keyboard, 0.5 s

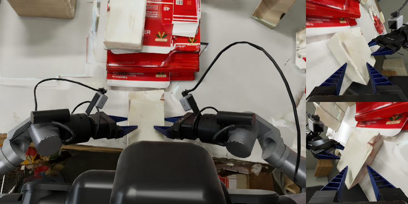R 29 913 93, -80 56 21, 58 66 48, 63. L -77 908 93, 81 55 20, 57 -67 -47, 65. Camera 992, 0 98 18, 100 0 0

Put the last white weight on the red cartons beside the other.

R> a9 r16 j2 x1 L> d7 r14 l1 x1
